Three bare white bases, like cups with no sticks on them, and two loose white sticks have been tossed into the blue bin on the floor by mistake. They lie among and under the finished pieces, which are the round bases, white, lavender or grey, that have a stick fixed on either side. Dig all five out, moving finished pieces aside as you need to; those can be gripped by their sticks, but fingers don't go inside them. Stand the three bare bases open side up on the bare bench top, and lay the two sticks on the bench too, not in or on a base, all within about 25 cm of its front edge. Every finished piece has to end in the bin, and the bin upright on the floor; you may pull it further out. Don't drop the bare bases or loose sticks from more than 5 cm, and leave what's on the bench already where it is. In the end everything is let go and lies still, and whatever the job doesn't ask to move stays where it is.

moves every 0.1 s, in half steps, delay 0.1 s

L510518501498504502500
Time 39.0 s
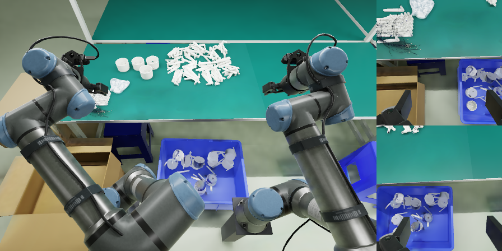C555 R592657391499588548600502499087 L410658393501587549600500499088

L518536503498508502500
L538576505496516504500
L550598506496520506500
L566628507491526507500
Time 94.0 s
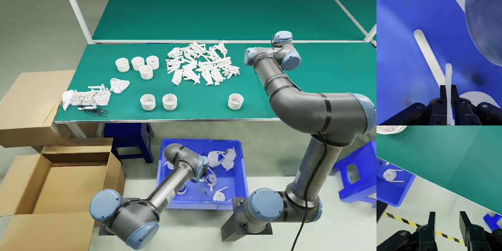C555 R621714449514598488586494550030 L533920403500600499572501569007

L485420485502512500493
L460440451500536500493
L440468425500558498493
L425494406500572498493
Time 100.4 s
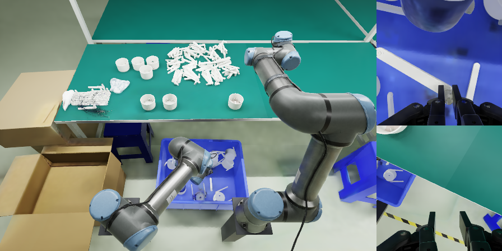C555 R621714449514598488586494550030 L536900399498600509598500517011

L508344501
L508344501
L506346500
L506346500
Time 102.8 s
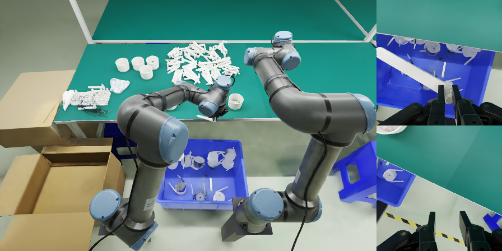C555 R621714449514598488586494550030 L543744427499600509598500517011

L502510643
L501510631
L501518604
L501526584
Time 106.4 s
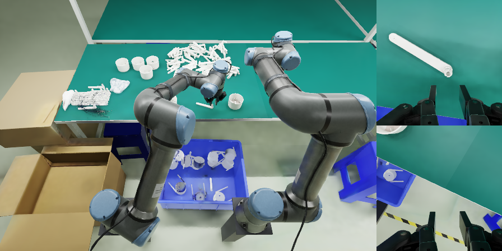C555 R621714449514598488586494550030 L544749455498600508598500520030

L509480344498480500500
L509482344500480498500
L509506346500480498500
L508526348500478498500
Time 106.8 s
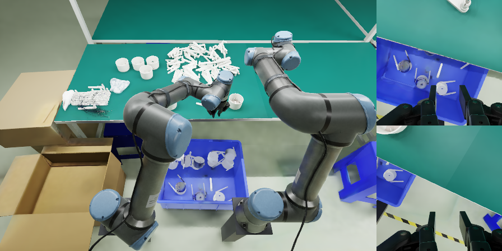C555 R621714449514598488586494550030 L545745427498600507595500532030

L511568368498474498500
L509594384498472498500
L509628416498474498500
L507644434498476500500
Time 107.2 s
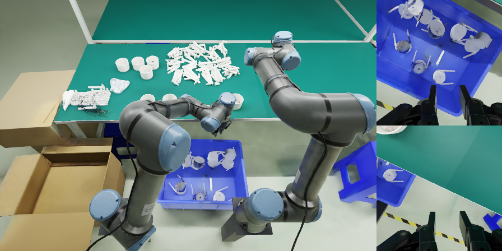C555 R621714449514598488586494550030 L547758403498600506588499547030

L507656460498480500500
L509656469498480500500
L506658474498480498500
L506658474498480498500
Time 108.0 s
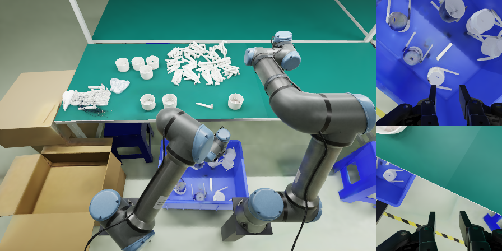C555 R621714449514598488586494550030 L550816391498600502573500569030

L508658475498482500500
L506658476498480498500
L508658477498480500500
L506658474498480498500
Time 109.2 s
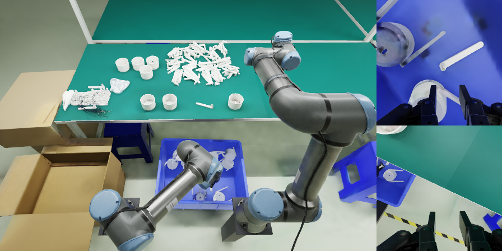C555 R621714449514598488586494550030 L553901381500600500550500586030

L500564498
L498548498
L498522500
L498510500
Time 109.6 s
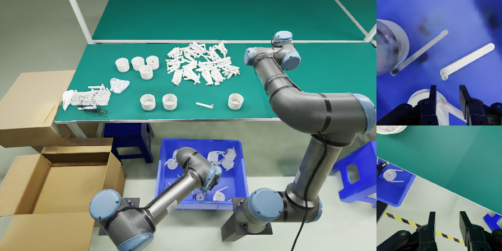C555 R621714449514598488586494550030 L553912380500600500550501586030

hold
hold
L500520498
L502540498
L502564496
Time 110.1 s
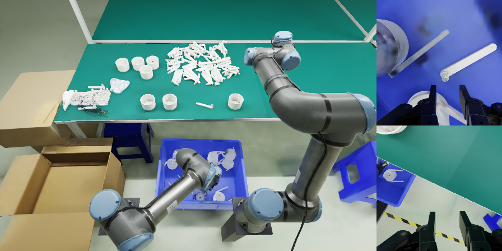C555 R621714449514598488586494550030 L553915380500600499550501586030

L502574494
L500568494
L498554496
L498538498
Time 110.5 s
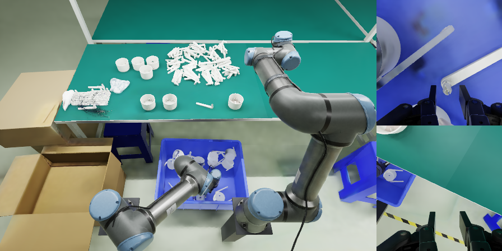C555 R621714449514598488586494550030 L553927380500600499550501586030

L498532500
L500520500500500500470
L500512500500500500470
L500502500500500500470
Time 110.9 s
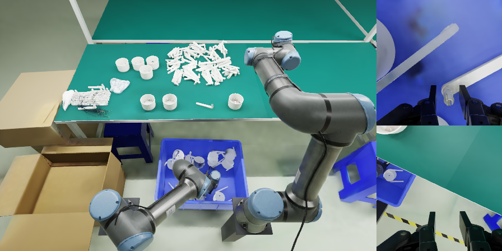C555 R621714449514598488586494550030 L553932380500600499550501586022

L500498500500500500486
L496488496502500500489
L502488500502500500489
L498490498500500500489
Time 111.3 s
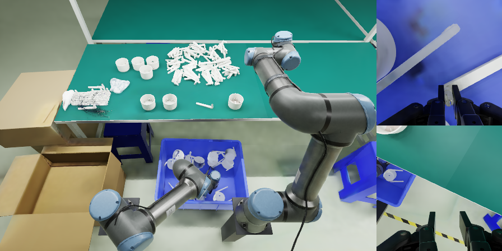C555 R621714449514598488586494550030 L553931379500600500550501586011

L504496504
L504498502
hold
hold
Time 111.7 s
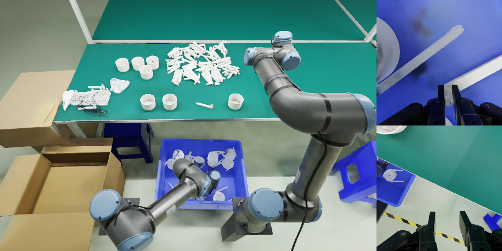C555 R621714449514598488586494550030 L553931379500600499550501586011

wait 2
L500476502
L500454500
L500412502
L498390504
L493360507
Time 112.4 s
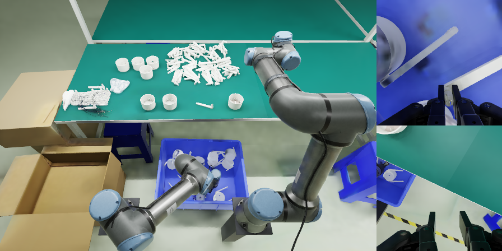C555 R621714449514598488586494550030 L552920379500600499550501586011

L487352511
L479344516
L472348520
L468348521
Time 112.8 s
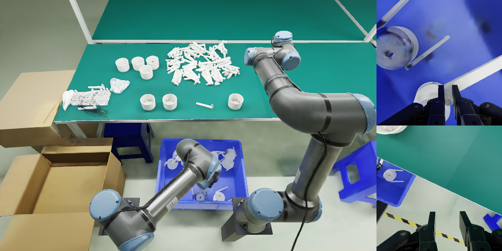C555 R621714449514598488586494550030 L549893380500600499550501586011

L466350519
L466348521
L466348521
L466348521
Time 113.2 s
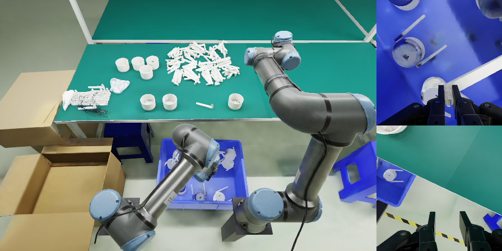C555 R621714449514598488586494550030 L543865384500600499550501586011

L466350519
L466350519
L464350519
L464348519
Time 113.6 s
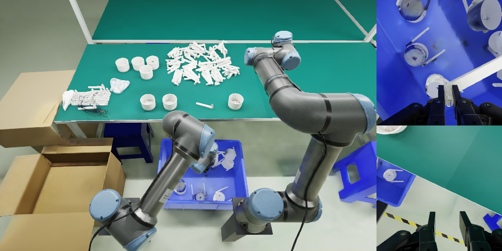C555 R621714449514598488586494550030 L537837387500600500550501586011

L464350521
L466350521
L464350519
L464350519
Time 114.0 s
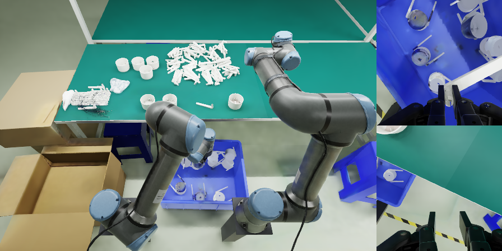C555 R621714449514598488586494550030 L531809391500600499550501586011

L464350519
L464350519
L464350519
L464352527
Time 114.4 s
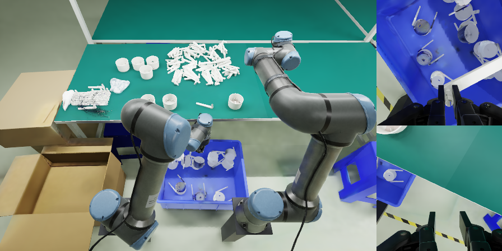C555 R621714449514598488586494550030 L524782394500600499550501586011

L463354535
L461364561
L459376581
L461408613
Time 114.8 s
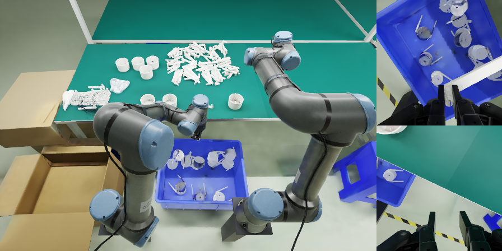C555 R621714449514598488586494550030 L518755402500600499550501586011

L461432629
L466470646
L468492650
L474508642
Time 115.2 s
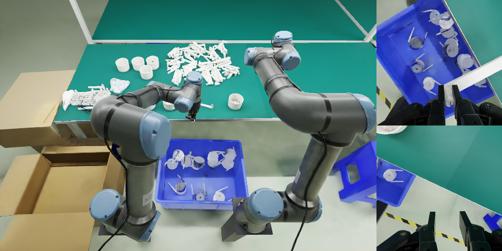C555 R621714449514598488586494550030 L511744426500600500550500586011

L475510630
L481518605
L483526587
L490532549
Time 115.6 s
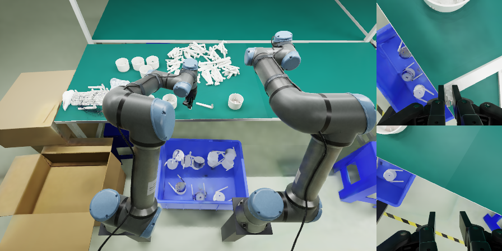C555 R621714449514598488586494550030 L507746449500600500550500586011

L492534527
L495522508
L496512504
hold
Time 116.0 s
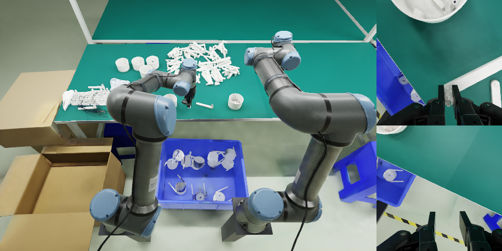C555 R621714449514598488586494550030 L506750454500600500550500586011

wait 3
L500518500
L500532500
L500540500
L498536498
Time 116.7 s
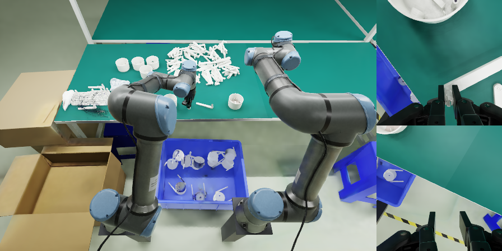C555 R621714449514598488586494550030 L506754454500600500550500586011

L498530500
L500524500
L500516500500500500519
L500510498500500500519
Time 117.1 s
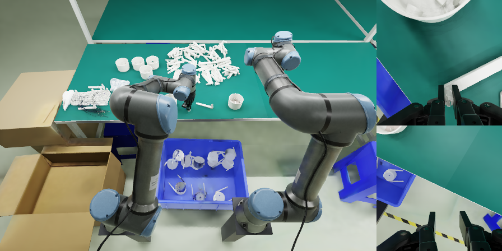C555 R621714449514598488586494550030 L506759454500600500550500586011

L500504498500500500519
L502502500500500500511
hold
hold
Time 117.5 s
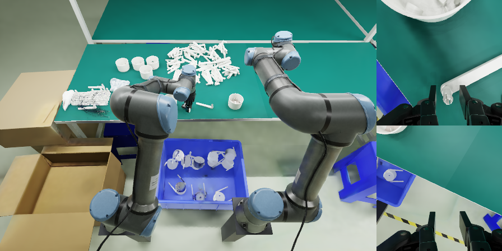C555 R621714449514598488586494550030 L506760454500600500550501586030

hold
hold
L500480500
L500462500
L500432500
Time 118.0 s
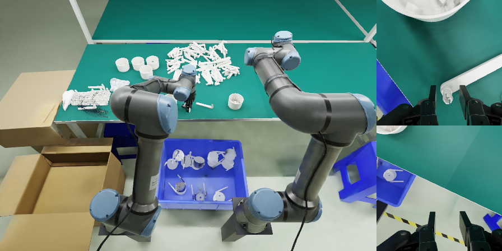C555 R621714449514598488586494550030 L506758454500600499550501586030

L500416502
L500404500
L500404500
L500416500
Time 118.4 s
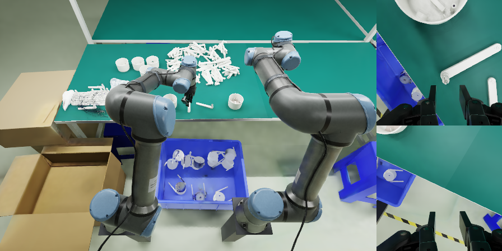C555 R621714449514598488586494550030 L506744454500600499550501586030

L500426500
L500448500
L500458500
L500480500
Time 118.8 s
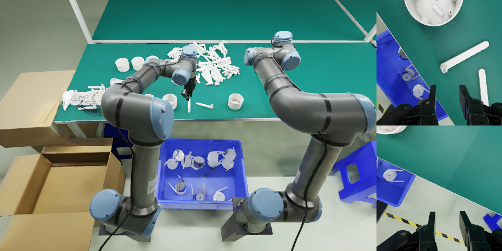C555 R621714449514598488586494550030 L506732454500600499550501586030

L500488500
hold
hold
hold
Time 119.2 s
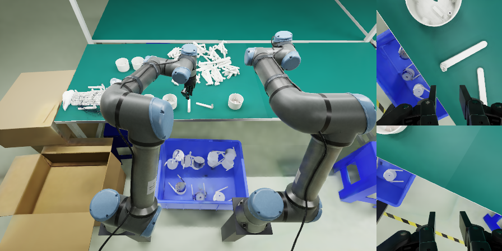C555 R621714449514598488586494550030 L506730454500600500550501586030

hold
hold
hold
hold
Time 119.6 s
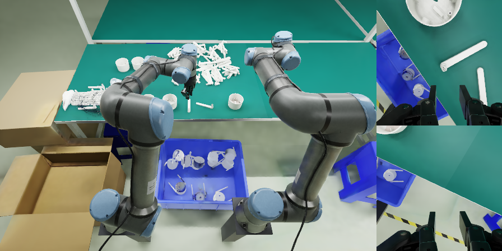C555 R621714449514598488586494550030 L506730454500600500550501586030

hold
hold
hold
hold
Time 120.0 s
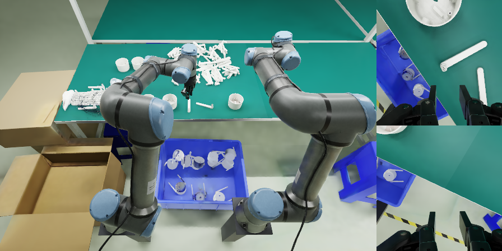C555 R621714449514598488586494550030 L506730454500600500550501586030

hold
hold
hold
hold
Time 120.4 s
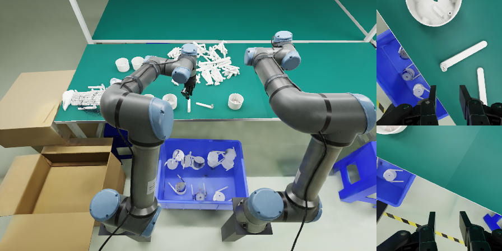C555 R621714449514598488586494550030 L506730454500600500550500586030

done
